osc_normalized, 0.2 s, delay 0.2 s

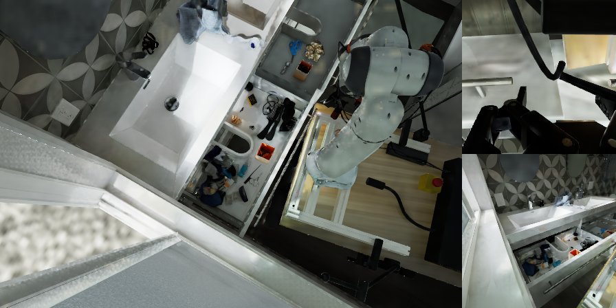R 68 -323 -98, 37 -6 -93, 22 98 3, 88. Camera 303 345 1194, 7 -20 -98, -94 -33 0

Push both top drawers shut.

[0.000, -0.002, 0.001, 0.000, 0.000, 0.000, -1.00]
